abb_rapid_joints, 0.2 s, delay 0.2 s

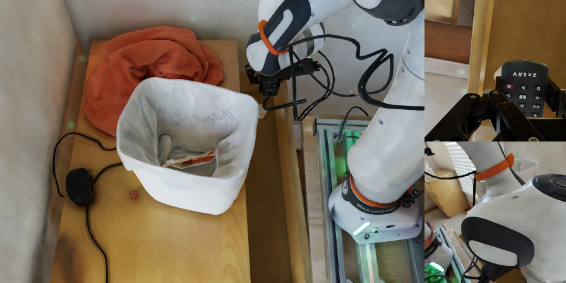R joints -52 10 -5 -151 -1 159 21, 225 -349 26, -4 2 -100, 98 22 -3, 49. Camera 332 433 1022, 4 -51 -86, -100 -7 0
MoveAbsJ [-51.5,9.5,-5.1,-151.4,-1.3,159.0,21.3], vmax, fine, tool0;
g_MoveTo 48.9;

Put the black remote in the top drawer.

MoveAbsJ [-53.2,23.3,-4.0,-146.5,-0.8,164.3,15.7], vmax, fine, tool0;
g_MoveTo 8.4;
